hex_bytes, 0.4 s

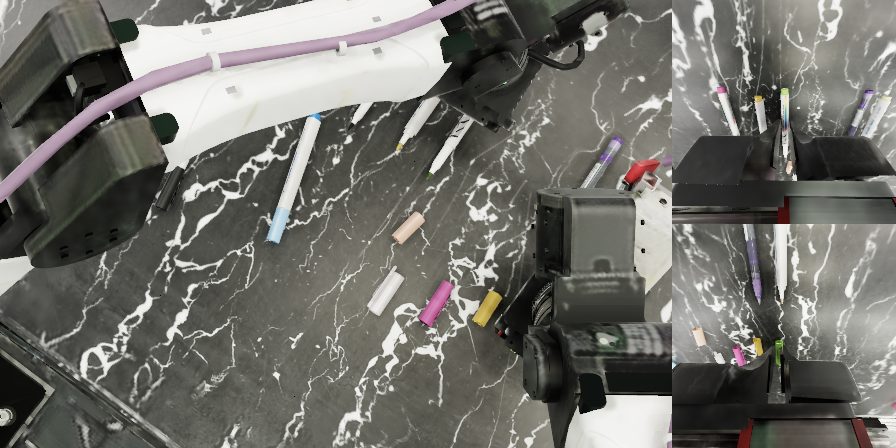R 158 731 63, 19 93 31, 81 3 -58, 10. L 117 735 260, 25 92 30, 83 -4 -56, 10. Camera 760, -2 98 19, 100 2 0

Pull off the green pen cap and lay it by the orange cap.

7DB80085A80980A7FAFFF7E07FC84E81180D802FFF
